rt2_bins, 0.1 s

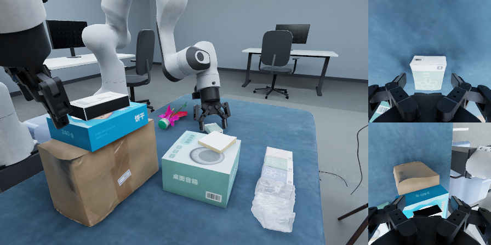R 388 -315 245, -32 29 -90, -92 12 36, 85. L 535 197 19, 30 -33 -90, 72 70 -2, 85. Camera 751 -520 373, -40 82 -41, 90 44 1

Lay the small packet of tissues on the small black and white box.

0 128 128 128 128 128 128 0 128 128 128 128 128 127 120
